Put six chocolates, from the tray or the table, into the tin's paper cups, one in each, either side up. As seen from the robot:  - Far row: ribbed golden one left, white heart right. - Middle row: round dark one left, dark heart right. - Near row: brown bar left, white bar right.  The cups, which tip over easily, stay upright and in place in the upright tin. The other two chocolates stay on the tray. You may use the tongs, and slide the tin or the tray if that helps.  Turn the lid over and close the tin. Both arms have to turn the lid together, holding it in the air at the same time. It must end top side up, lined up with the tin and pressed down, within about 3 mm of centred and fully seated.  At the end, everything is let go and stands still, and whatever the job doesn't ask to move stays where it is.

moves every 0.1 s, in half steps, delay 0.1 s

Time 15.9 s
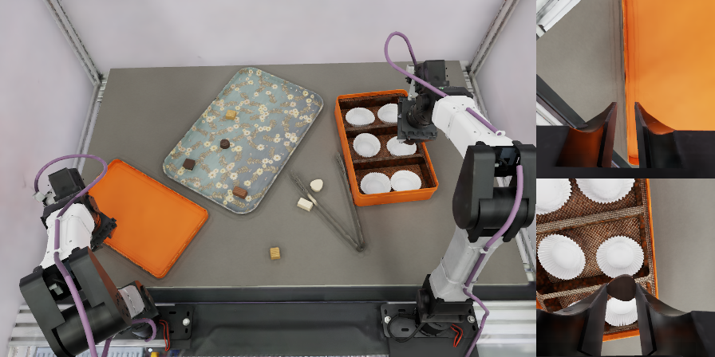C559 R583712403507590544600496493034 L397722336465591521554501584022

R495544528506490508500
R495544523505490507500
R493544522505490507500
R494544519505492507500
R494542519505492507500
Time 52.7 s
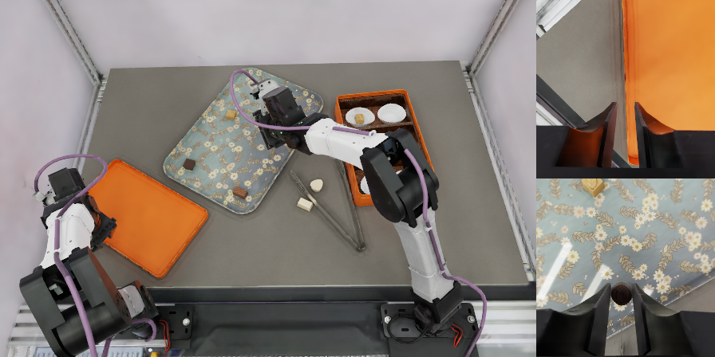C559 R495719412465570563587499550027 L397722336465591521554501584022

R592440501505504507500
R592444499503504505500
R591448497502504503500
R591450497502504503500
R593454493501504502500
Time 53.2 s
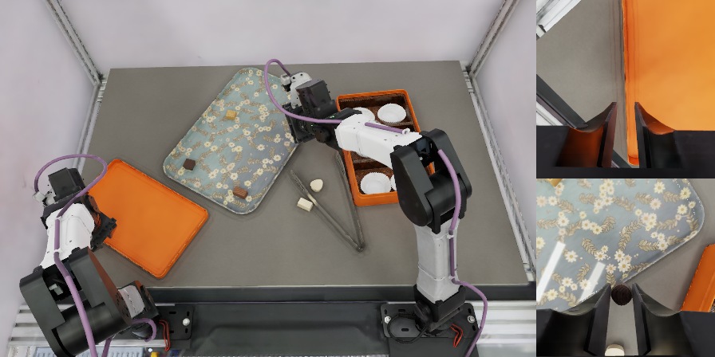C559 R513714413469570564590499544027 L397722336465591521554501584022

R595460489
R598464487498502501500
R596468484497502500500
R596472484497502500500
R594476480497502500500
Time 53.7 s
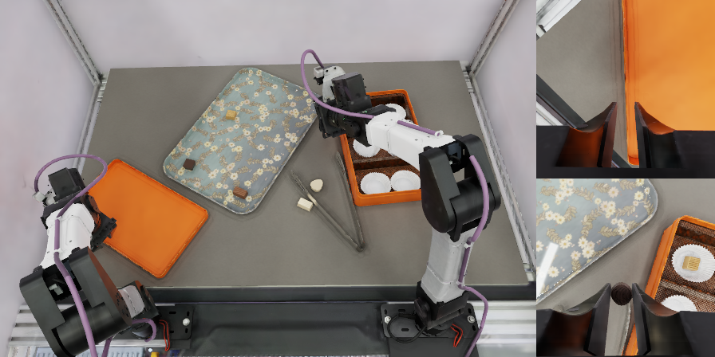C559 R532710414473570566592499538027 L397722336465591521554501584022

R594480477496502501500
R595490479496502501500
R591496480496500501500
R583502478496498501500
R555500481
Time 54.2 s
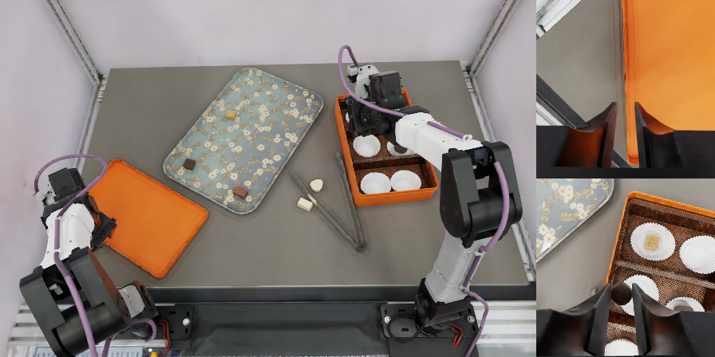C559 R551710413478572566595499533027 L397722336465591521554501584022

R529508482498494501500
R510514486501492502500
R501520487502492503500
R501518494502494503500
R502514499505496504500
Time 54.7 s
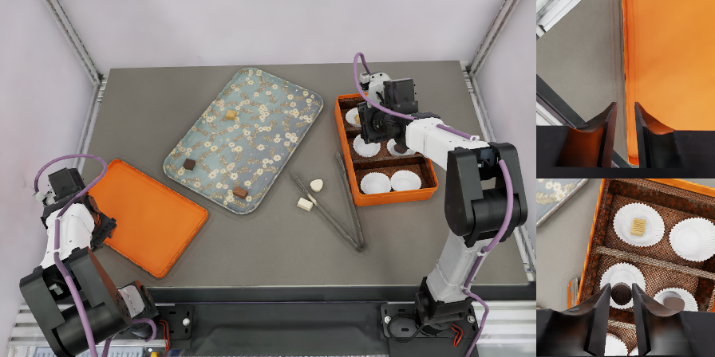C559 R557715411479574564595499533027 L397722336465591521554501584022

R500514500504496502500
R500522497
R502524496
R503526498
R504526495
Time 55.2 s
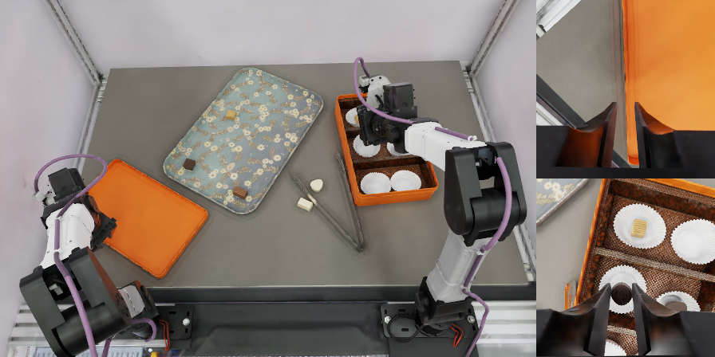C559 R557717412478572566594498533027 L397722336465591521554501584022

R504520495
R504514495
R504508495
R504508495
R503508493
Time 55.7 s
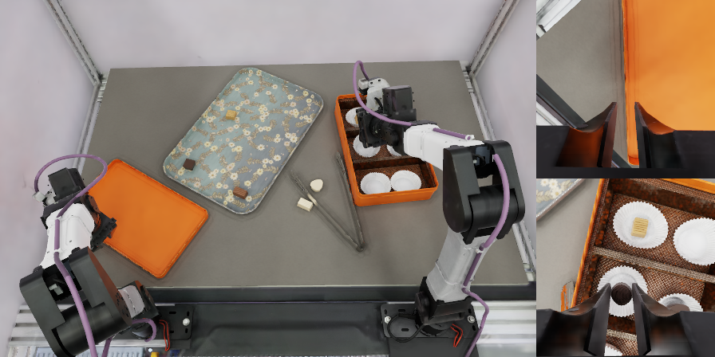C559 R557719412478572566594498534027 L397722336465591521554501584022

R501506494
R498504497
hold
hold
hold
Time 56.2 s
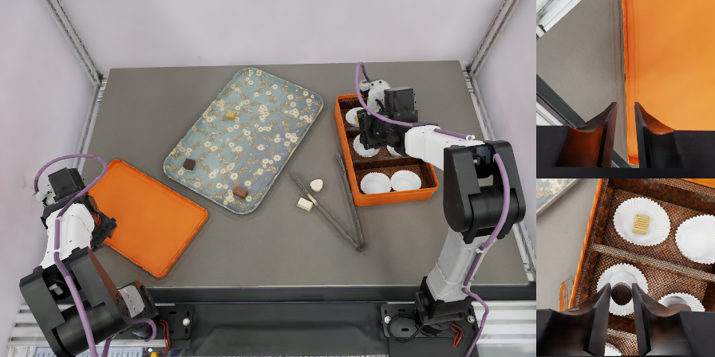C559 R557720411476572565594500535027 L397722336465591521554501584022

hold
R501512502
R501524502
R501534502
R501534502
R501524504
R500512507
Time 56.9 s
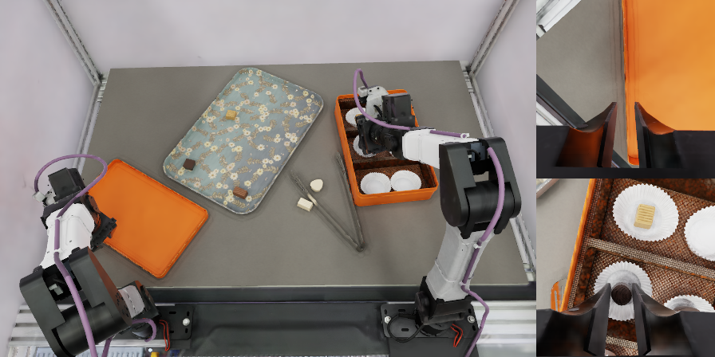C559 R557726410477574563594500535027 L397722336465591521554501584022

R501502509
R500498507
R501496504
R501496504
R501498502501500502514
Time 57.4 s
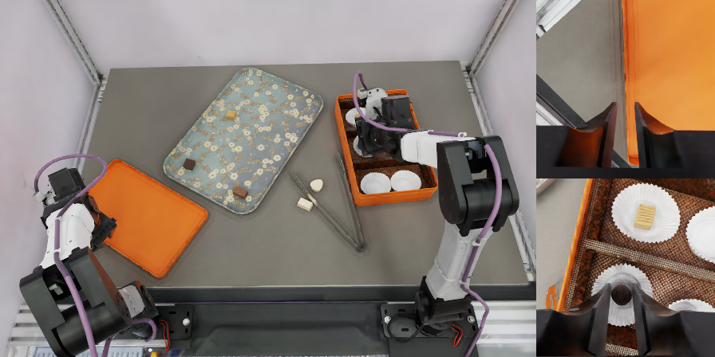C559 R557727411476573564594500535027 L397722336465591521554501584022

R501498502501500502509
R501498502501500502507
hold
hold
hold
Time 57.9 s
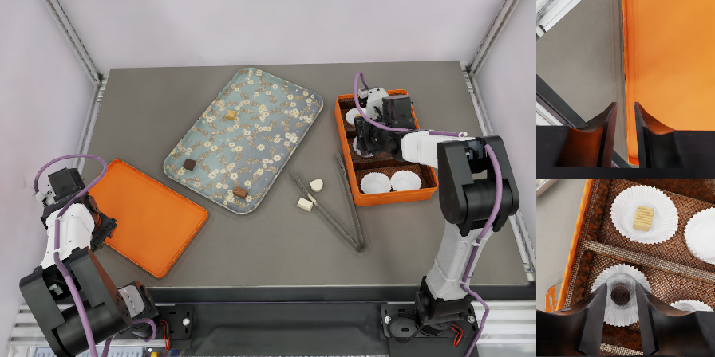C559 R557727411476572565594500535037 L397722336465591521554501584022

hold
R500482500
R500464500
R500426500
R500390503
R473364497503494498500
R448356488503488498500
R424402468497482495500
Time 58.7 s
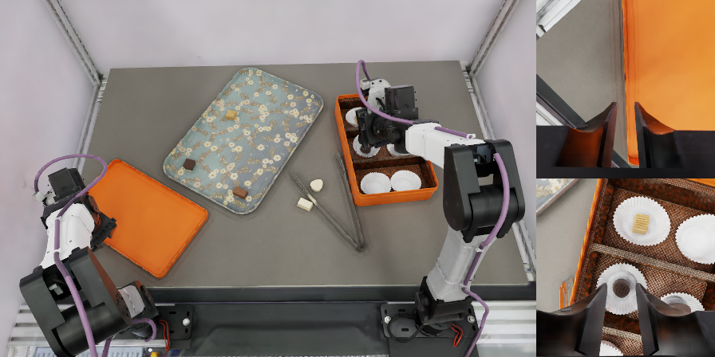C559 R557717411476573564594500535037 L397722336465591521554501584022

R408448453489478491500
R411482447486480488500
R420490449488482486500
R422484459492482489500
R423484467495484489500
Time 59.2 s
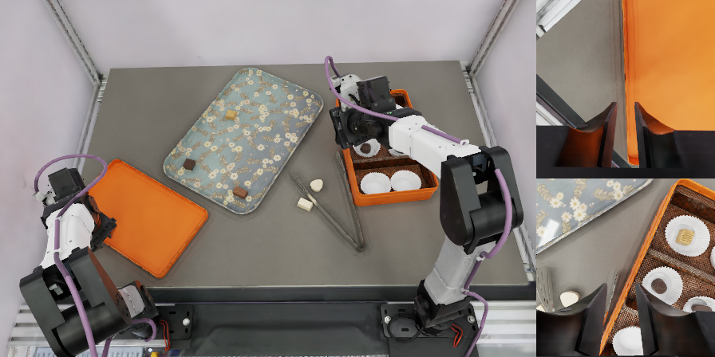C559 R539710403468577556587500550037 L397722336465591521554501584022

R419486469495484489500
R418494467492484489500
R420502463491484487500
R420502463491484487500
R420502463491484487500
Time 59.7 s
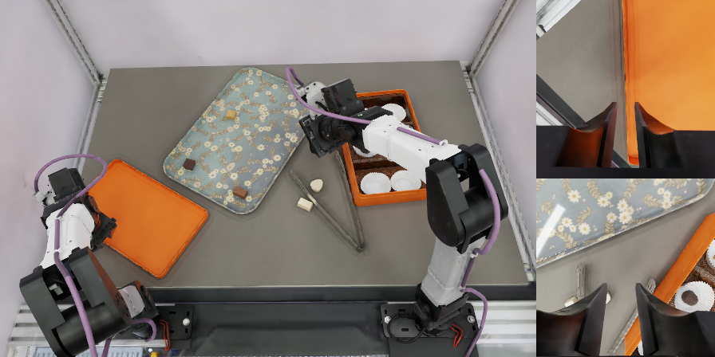C559 R522710397464580548579498562037 L397722336465591521554501584022

R421500465492484489500
R420500463492484489500
R422502462491484487500
R422504462491484487500
R422508462491484487500
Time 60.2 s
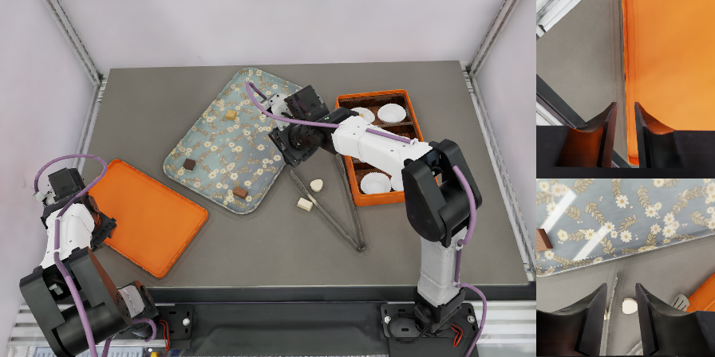C559 R505712390462584539569498573037 L397722336465591521554501584022

R424514458491484487500
R427516459491484487500
R427520459491484487500
R428522460491484487500
R432522462492484489500
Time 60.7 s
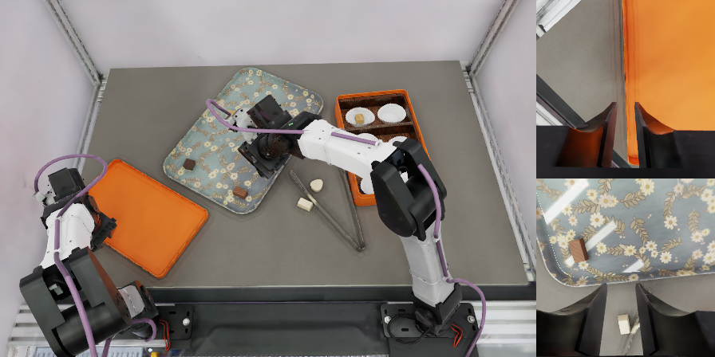C559 R488717383461587529558499581037 L397722336465591521554501584022

R454514469493488490500
R463512472496490491500
R469506478496492491500
R467504481497492492500
R469506480497490492500
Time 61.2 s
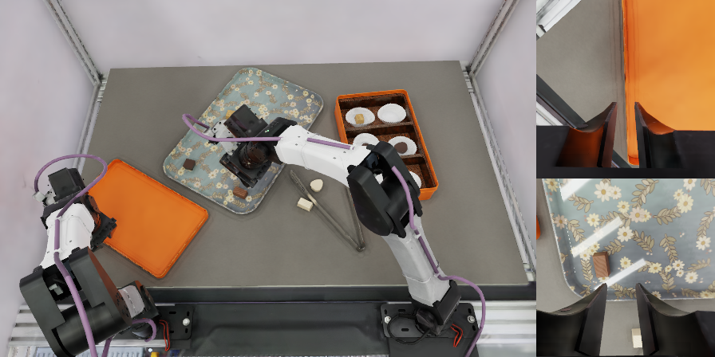C559 R479722379462590524552500585037 L397722336465591521554501584022

R477506477497492492500
R481504479497492492500
R482500481498492494500
R481498484498492494500
R483498483498494494500
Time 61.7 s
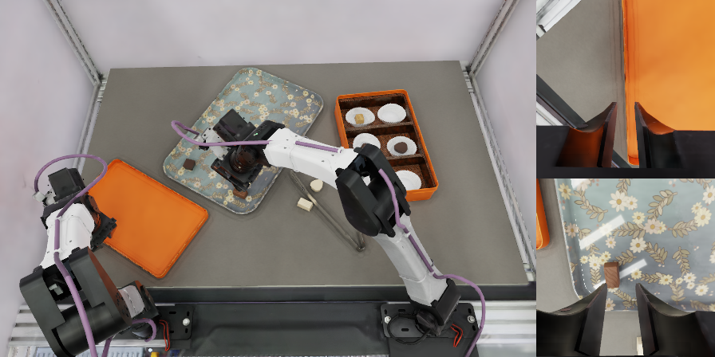C559 R474724377463591521549500587037 L397722336465591521554501584022

R483498483497494495500
R488496484497494495500
R492494486498496497500
R495492486
R495492486
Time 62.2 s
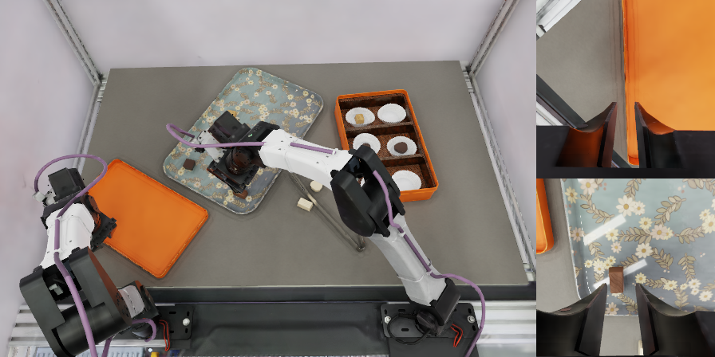C559 R472725376464591520548500588037 L397722336465591521554501584022

R495492486
R495492486
R496492488
R497492492
R499492498
R501496502
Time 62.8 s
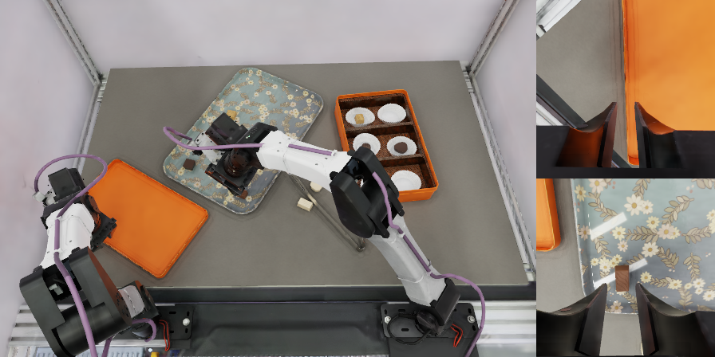C559 R472725374464592519546500589037 L397722336465591521554501584022

R502498503
hold
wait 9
R501510502502500499506
R504524502502500499506
R504534502502500499505
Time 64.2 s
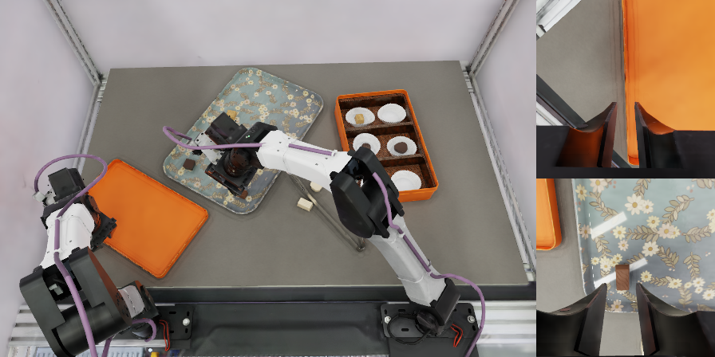C559 R472725374464592518546500589039 L397722336465591521554501584022

R504546499
R506546498
R506542498
R504536499
R506536498
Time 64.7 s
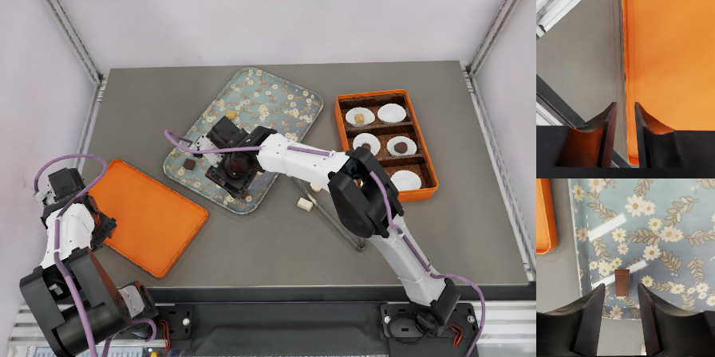C559 R471728375463591519546500589042 L397722336465591521554501584022

R508532497
R508530497
R509530496
R509530496
R509528496
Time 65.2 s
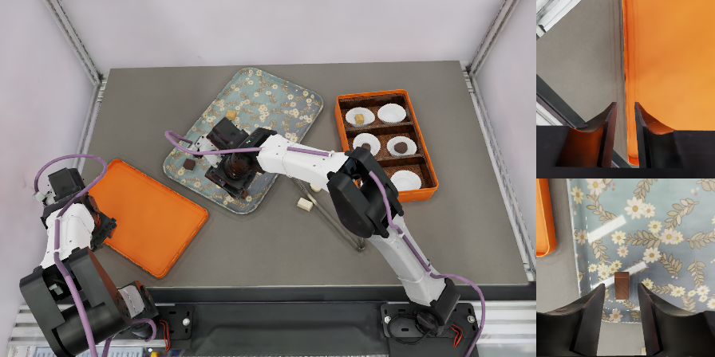C559 R471728375463591520546500589042 L397722336465591521554501584022

R509526496
R508516497498500497494
R503506500500500500494
R501498502500500500488
R500498500500500500488
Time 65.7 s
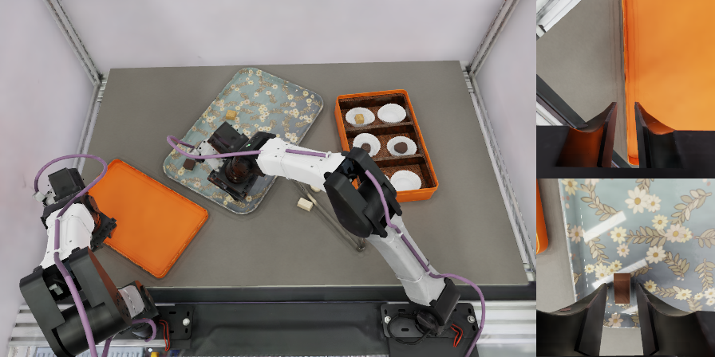C559 R472732374465592519546499589036 L397722336465591521554501584022

R502498499500500500488
R502498499498500501488
R502498499498500501488
R500498497497500500488
R501498494497500500489
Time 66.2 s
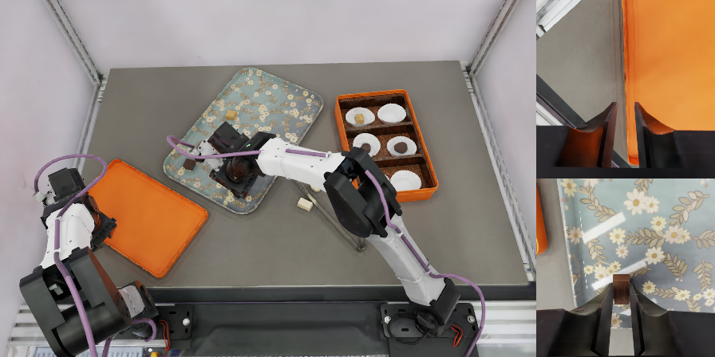C559 R472732375464591519546499589020 L397722336465591521554501584022

R501498494497500500494
R502498496497500500494
R502478496497500500494
R502456496497500500504
R499426496
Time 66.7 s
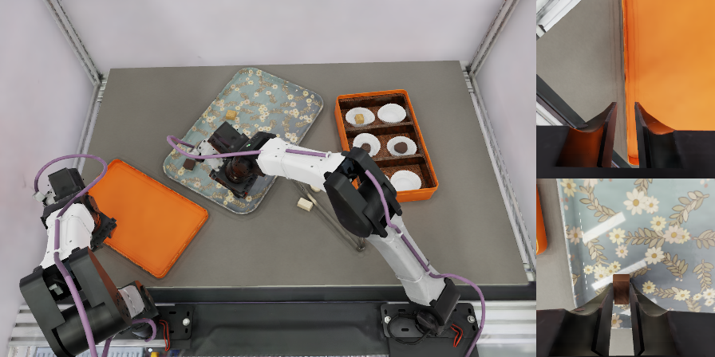C559 R472732374465592519546499589020 L397722336465591521554501584022

R496396501
R492406506503500505500
R495432503
R502460499
R500464500
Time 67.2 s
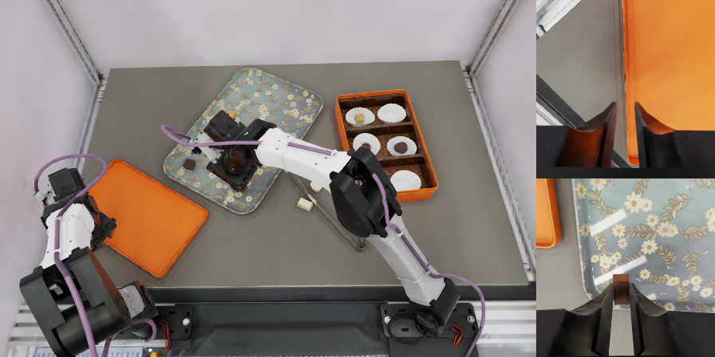C559 R473724374467593517546500589020 L397722336465591521554501584022

R495462506505502507500
R490460507506502508500
R491462509506502508500
R491462509506500508500
R490466507506500508500
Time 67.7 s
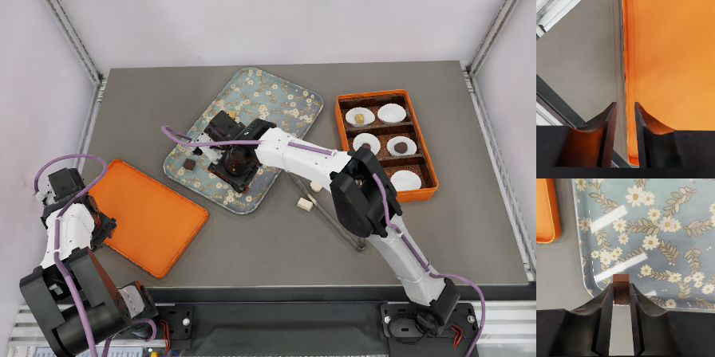C559 R473723374467593516546500589020 L397722336465591521554501584022

R493476505505500507500
R497492502
R498506501
R500514500
R497514500
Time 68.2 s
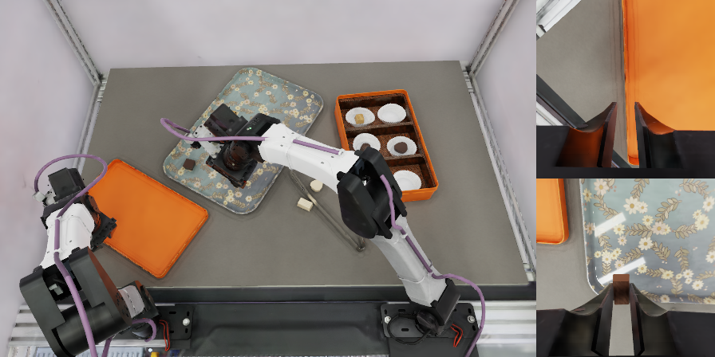C559 R472717374464591519546499589020 L397722336465591521554501584022

R499514498
R500514500
R502514499
R503514498
R502514496
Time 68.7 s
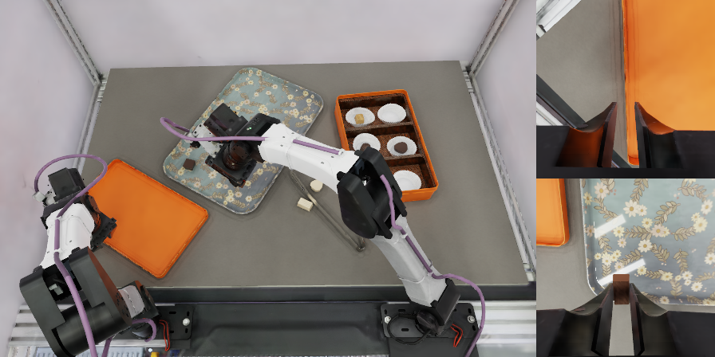C559 R472717375463591520546499589020 L397722336465591521554501584022

R505514497
R505514497
R503512498
R502510499
R500506500
R500506500
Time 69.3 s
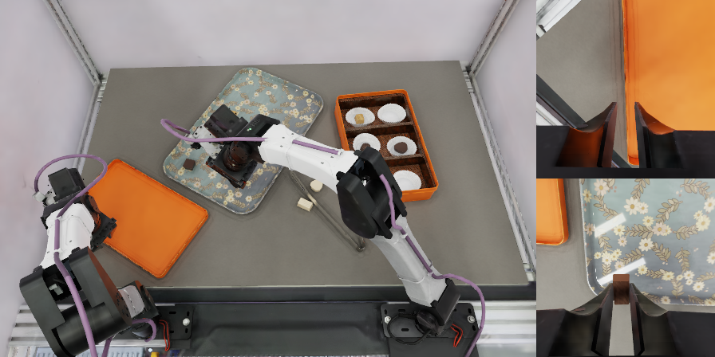C559 R472718374464591519546500589020 L397722336465591521554501584022

R530502501498510497500
R560496502498518497500
R559494500498518497500
R569462510504524502500
R562428522511526509500
R577424519511530509500
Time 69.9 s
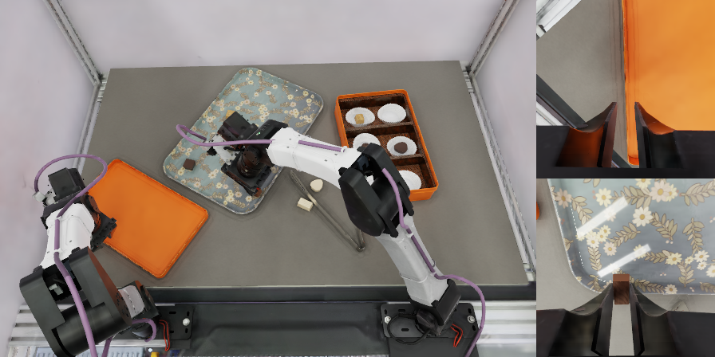C559 R483725373471594515552502585020 L397722336465591521554501584022

R584430519510532507500
R590442520509534506500
R593452517510534503500
R594458515508534501500
R591458514508534501500
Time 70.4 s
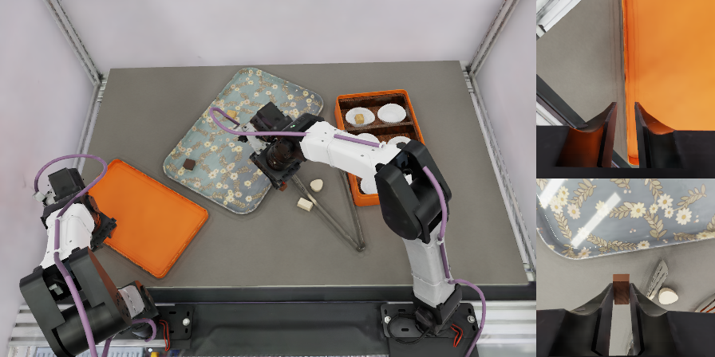C559 R500719374473594521567503575020 L397722336465591521554501584022

R591458514510534503500
R594460515508534501500
R597462512508534501500
R595464514507532500500
R597468512507532500500
